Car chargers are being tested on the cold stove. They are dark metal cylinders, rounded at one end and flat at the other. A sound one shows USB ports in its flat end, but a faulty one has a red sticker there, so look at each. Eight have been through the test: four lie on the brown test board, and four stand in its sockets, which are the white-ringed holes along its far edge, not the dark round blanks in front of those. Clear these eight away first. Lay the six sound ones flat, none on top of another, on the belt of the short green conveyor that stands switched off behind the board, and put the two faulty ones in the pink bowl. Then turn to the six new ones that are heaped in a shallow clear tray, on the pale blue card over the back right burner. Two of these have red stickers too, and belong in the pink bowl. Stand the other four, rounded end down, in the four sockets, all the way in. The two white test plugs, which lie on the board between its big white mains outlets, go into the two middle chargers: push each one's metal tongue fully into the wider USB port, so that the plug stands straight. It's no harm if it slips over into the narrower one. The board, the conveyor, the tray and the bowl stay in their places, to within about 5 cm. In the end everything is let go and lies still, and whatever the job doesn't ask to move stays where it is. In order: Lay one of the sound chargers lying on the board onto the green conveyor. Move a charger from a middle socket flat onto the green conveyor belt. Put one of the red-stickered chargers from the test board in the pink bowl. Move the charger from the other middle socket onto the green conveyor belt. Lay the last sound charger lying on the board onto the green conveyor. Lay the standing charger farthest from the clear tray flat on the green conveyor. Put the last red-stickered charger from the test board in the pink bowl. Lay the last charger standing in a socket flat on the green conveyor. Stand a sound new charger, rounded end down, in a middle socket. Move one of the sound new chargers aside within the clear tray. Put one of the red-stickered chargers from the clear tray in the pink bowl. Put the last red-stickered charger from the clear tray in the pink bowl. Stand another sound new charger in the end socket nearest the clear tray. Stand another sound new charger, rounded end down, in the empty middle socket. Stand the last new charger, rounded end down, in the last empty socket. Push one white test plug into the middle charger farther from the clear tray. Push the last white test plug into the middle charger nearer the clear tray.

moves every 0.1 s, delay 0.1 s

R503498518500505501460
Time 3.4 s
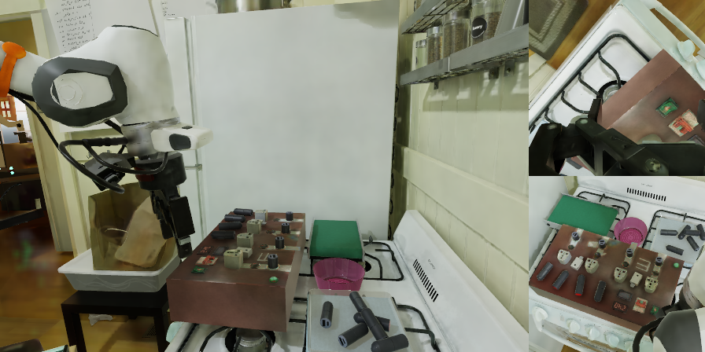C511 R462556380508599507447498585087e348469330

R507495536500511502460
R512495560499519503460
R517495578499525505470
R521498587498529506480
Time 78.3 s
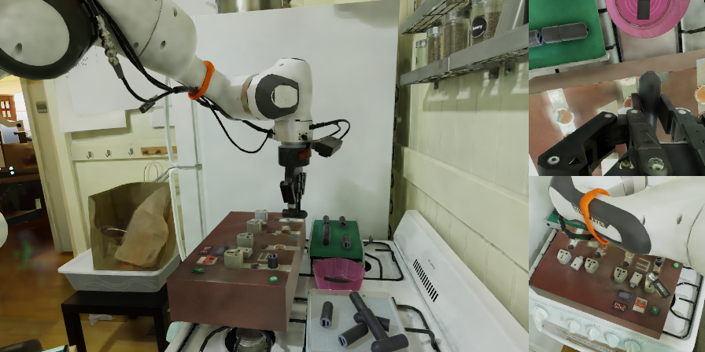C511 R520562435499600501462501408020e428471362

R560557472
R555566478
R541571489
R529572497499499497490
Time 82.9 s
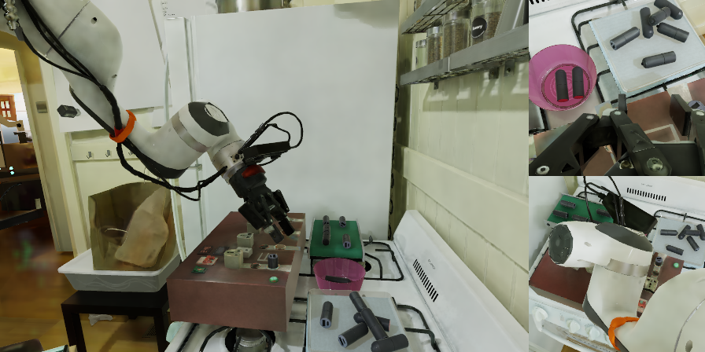C511 R508563408554575462446497416044e396459360

R471489474496503489500
R487487481498503493500
R495487487499502495500
R497489490499502497500
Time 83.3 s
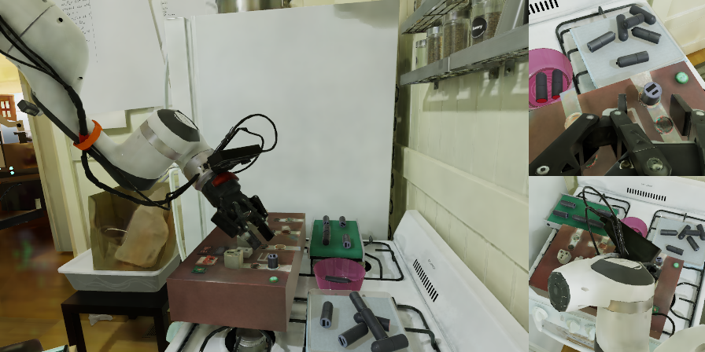C511 R499563402561568459445499417044e386458358

R497490492499502497500
R498491492499502498500
R498493493
R498496494
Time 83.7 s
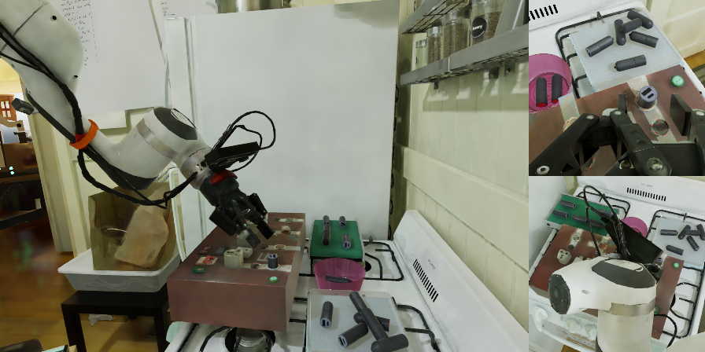C511 R499561401562567459444500417044e384458357

R498498497
hold
hold
R500502502
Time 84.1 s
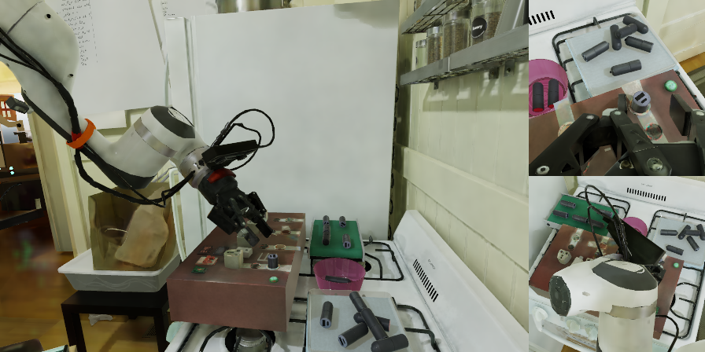C511 R499560400562566457443500418044e382458357

R500502502
R500502501
R500502501
R500502501
R500502502
R500502502
R500502502
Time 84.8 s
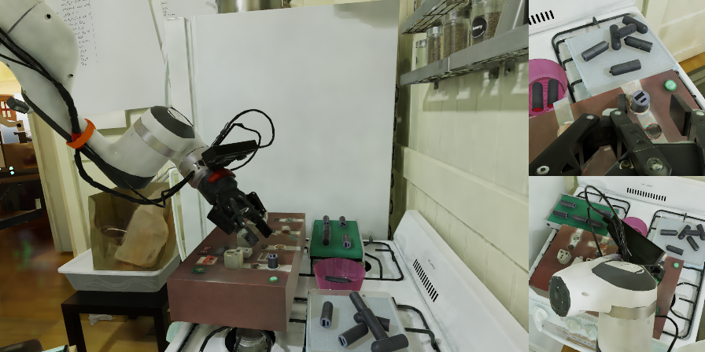C511 R498560400562566457443500418044e382458357

R501501501
hold
hold
R510510496
R519519490
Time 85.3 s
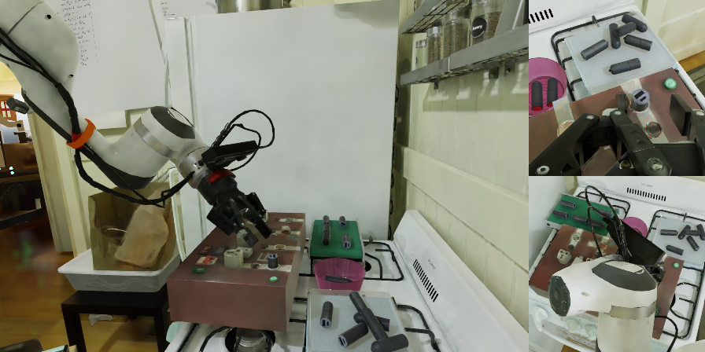C511 R498560400562566457443500418044e383458357

R521525490
R520527494
R515525501502497499500
R510520505502497499500
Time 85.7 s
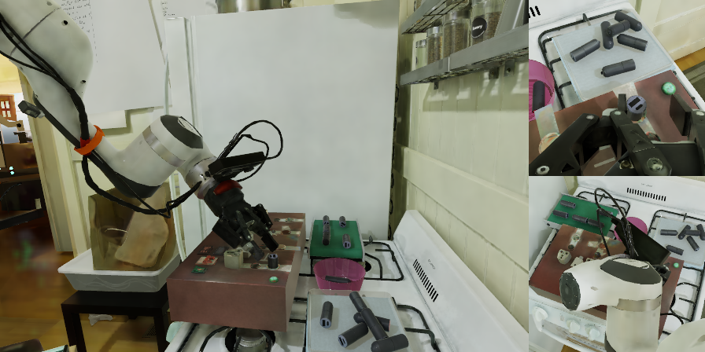C511 R501567395560566455441498419044e388458358

R508512506502496498500
R507505506502496498500
R507501506502496498460
R507499506502497498460
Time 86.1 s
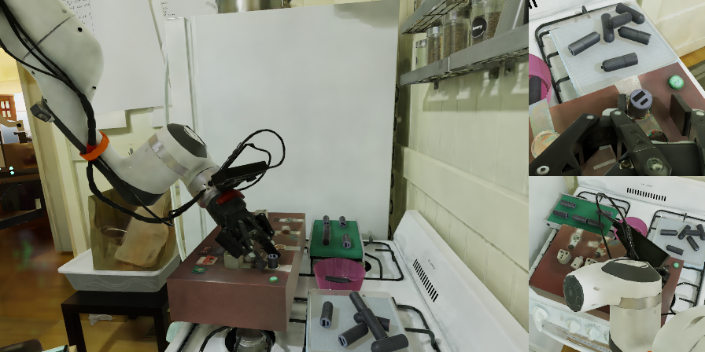C511 R502571395560566455441498419042e392458359

R507499505502497498460
R506500504502497498470
R504497500501498499479
R503492499501498499480
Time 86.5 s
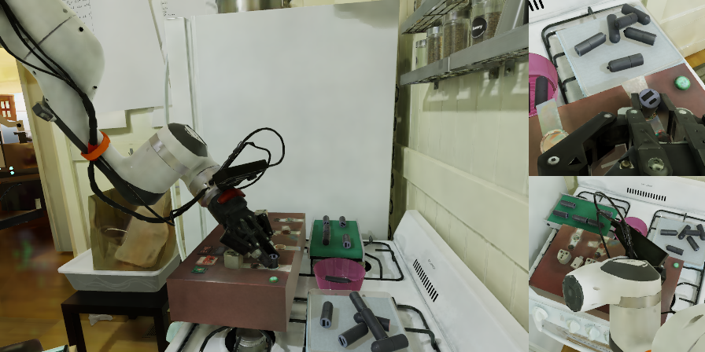C511 R503570397561566456442499418021e392458359

R503484499501499499480
R502476499
R502468499
R502460499
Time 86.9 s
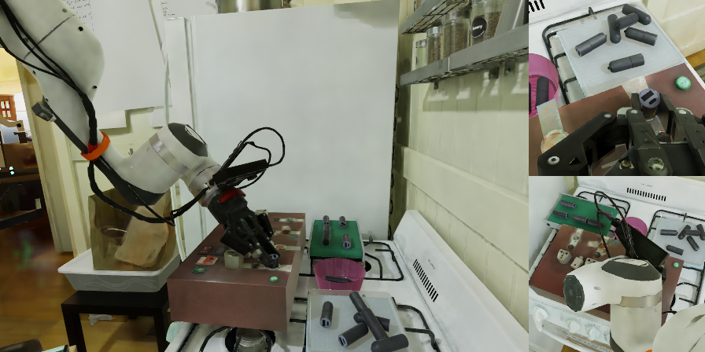C511 R503570397561567457442500418021e391458359

R502455499
R502454499
R501463499
R499473500
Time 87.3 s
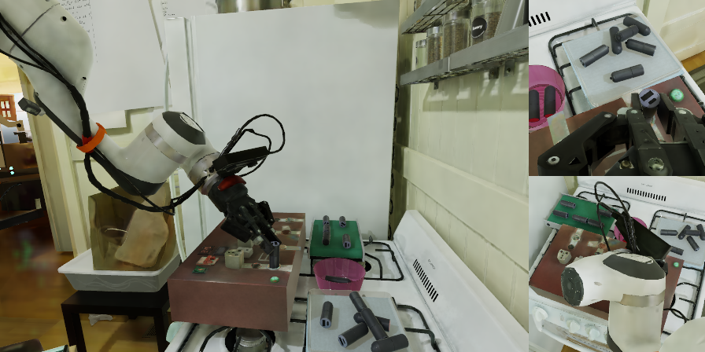C511 R504562397562566458443501418021e387458358

R497484500
R494492500498499503490
R493494499498499503490
R493495499498499503490
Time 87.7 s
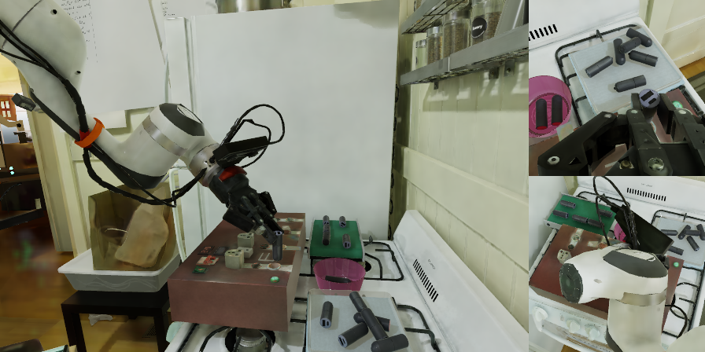C511 R505558397563565458443502418020e384458357

R494494499
R495494499
R497496498
R498498498
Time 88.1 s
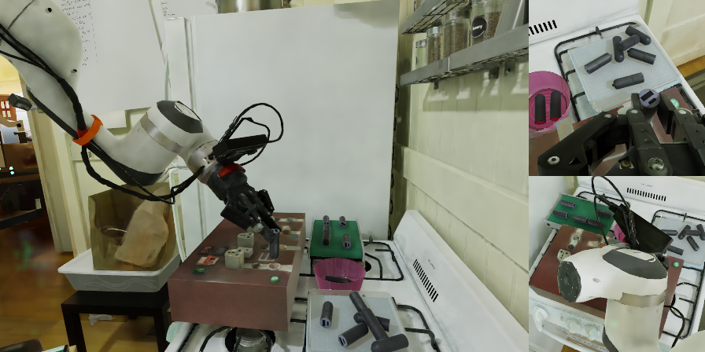C511 R504557397562566458444500417020e383458356

R499501498
R500502498
R500502499
R500502499
R499502500
R499502500
R500502500
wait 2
